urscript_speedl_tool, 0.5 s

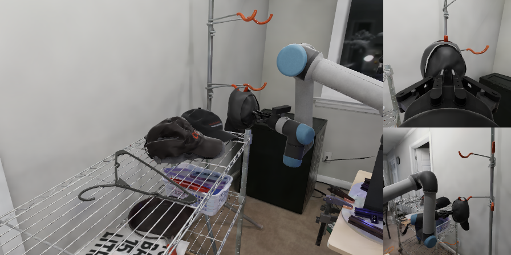R 324 370 1233, -49 -5 87, 87 -1 49, 19. Camera 406, 0 34 94, 100 0 0

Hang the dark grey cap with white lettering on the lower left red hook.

speedl(in_tool([-0.013, 0.000, 0.008, 0.00, 0.00, 0.00]), a=5)
rq_move(255)
